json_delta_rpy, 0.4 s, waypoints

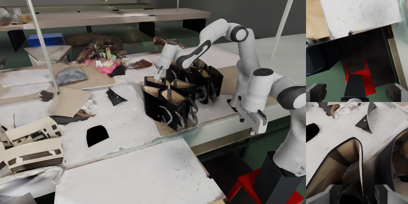R 703 -270 295, 32 -9 -94, -35 -94 -3, 44. L 320 306 301, -4 -2 -100, 3 -100 2, 78. Camera 820 966 867, -6 -85 -53, -100 7 0

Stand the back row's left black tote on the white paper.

{"right": {"position": {"x": 27.5, "y": -21.5, "z": -77.2}, "rotation": {"roll": 0.0, "pitch": -0.7, "yaw": 1.0}, "grip": 0.58}}
